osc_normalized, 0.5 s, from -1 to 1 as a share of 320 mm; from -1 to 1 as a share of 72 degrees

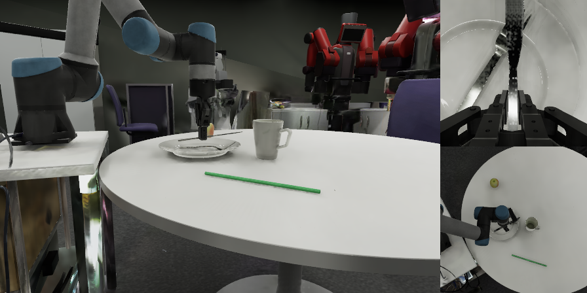R 438 -123 70, -1 0 -100, -3 -100 0, 11. Camera 237 -889 180, 31 93 -19, 95 -32 0

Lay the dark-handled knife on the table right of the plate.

[-0.105, -0.356, -0.014, 0.005, 0.056, 0.017, 1.00]
